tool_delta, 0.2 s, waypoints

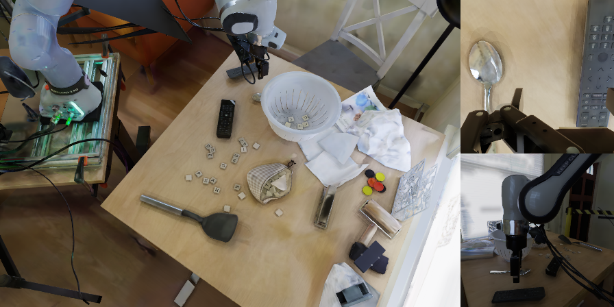R 95 972 864, -1 100 1, -37 -1 93, 87. Camera 1034, 0 89 45, 100 1 0

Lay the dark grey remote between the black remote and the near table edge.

R525540498500500500500
